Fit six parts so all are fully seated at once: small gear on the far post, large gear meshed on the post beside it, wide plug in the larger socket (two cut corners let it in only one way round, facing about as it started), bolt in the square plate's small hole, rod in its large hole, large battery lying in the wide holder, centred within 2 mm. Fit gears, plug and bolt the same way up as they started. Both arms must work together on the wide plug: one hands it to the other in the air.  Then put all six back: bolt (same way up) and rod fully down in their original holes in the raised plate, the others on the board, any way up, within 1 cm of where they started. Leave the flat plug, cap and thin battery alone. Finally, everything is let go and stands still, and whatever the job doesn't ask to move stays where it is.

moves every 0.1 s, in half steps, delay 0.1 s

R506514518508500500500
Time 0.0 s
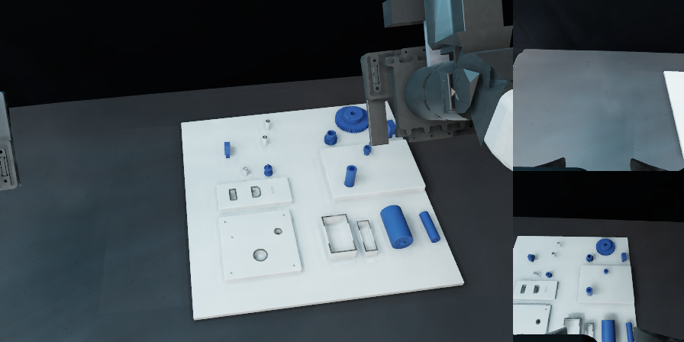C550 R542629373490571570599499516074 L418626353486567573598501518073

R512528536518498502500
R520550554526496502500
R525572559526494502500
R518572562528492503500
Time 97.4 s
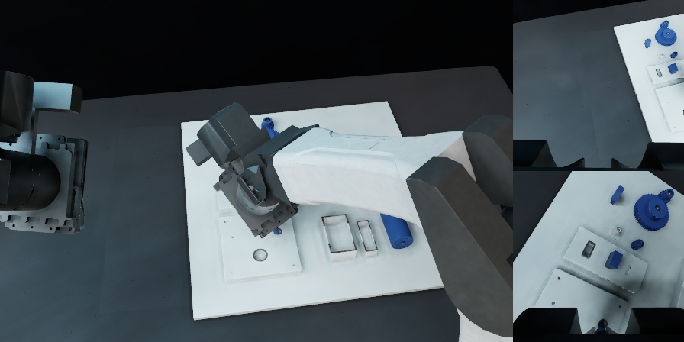C550 R502672368494587550580475554009 L442638346507579561599499490030

R505510505
R503508505
R501508502
R501508502
R501508502
R501508502
R501508502
R501508502
R500508500
R500508500
R500508500
R500508500
R500508498
R500508498
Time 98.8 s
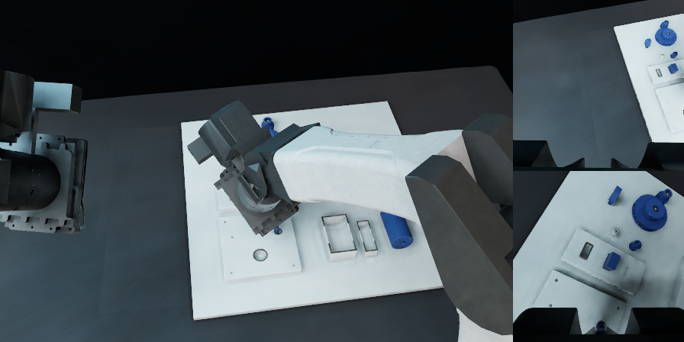C550 R502672369494587550581475553009 L442638346507579561599499490030

R500508498
R500490498
R500474498
R500462498
R499450496
R497440497
R495436497
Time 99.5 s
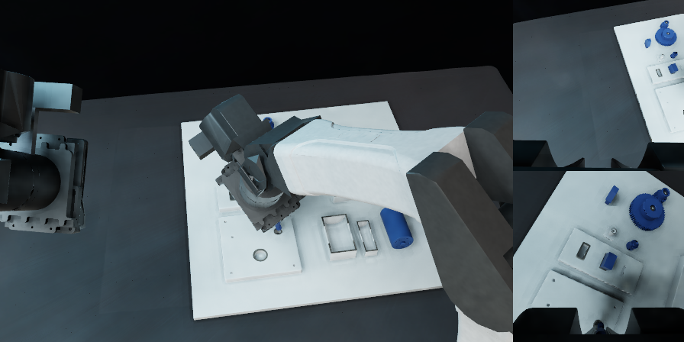C550 R502670369495587548581475553009 L442638346507579561599499490030

R498446493
R500456492
R500462492
R498462493505498503491
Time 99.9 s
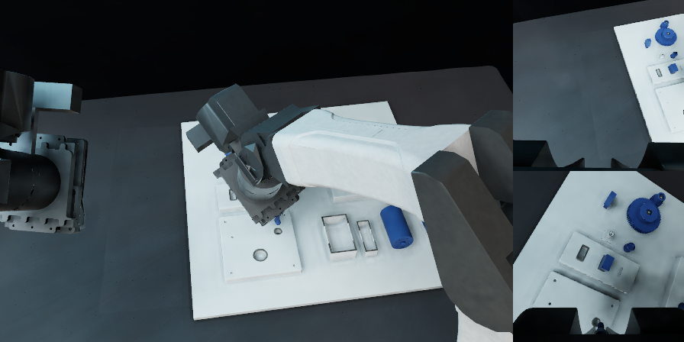C550 R502668369496588547581475554009 L442638346507579561599499490030

R497460497507498504491
R497460497507498504491
R495460497507498504491
R494464501507500504491
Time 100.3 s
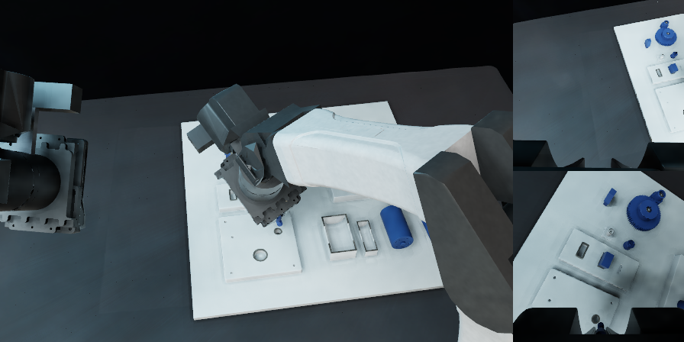C550 R503667369496588547581475554009 L442638346507579561599499490030

R495474503505500503491
R496490501
hold
R500504498
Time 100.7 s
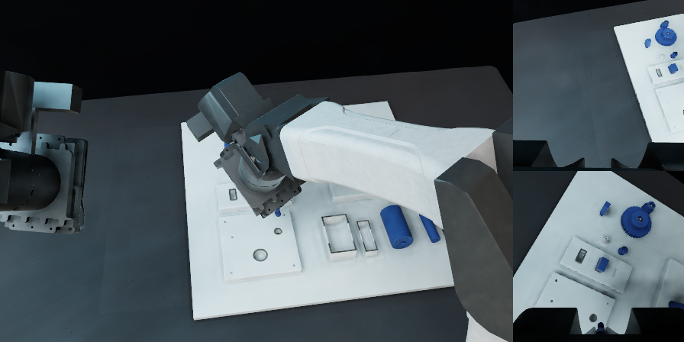C550 R502663369494587549581475553009 L442638346507579561599499490030

R500504498
R500504498
R500504500
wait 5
R508480492505502505491
R518458484511502513491
R515478487510502511491
R510508494504502507491
R498542508
